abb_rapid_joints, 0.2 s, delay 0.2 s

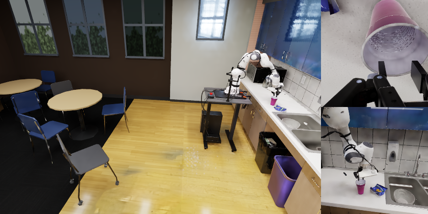R joints -47 20 23 -133 37 159 -95, 518 -203 148, 31 22 -92, -55 84 2, 36. Camera -818 -2785 1165, -12 88 -45, 99 13 0
MoveAbsJ [-47.4,20.4,22.6,-133.2,36.9,159.0,-95.4], vmax, fine, tool0;
g_MoveTo 35.5;

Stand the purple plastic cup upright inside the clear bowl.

MoveAbsJ [-47.8,19.7,22.9,-134.9,37.2,160.7,-96.4], vmax, fine, tool0;
g_MoveTo 35.8;
